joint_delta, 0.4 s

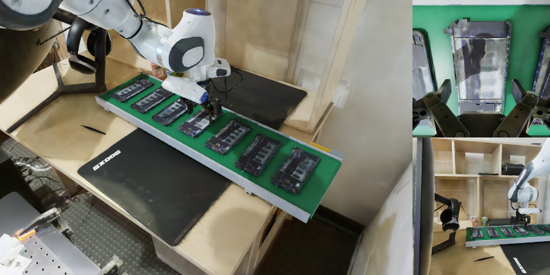R joints 7 43 -10 -94 10 136 -6, 688 -11 61, 0 0 -100, -4 -100 0, 88. Camera 102 -468 646, 60 44 -67, 59 -81 -1

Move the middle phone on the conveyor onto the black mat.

R502507500503499505502501
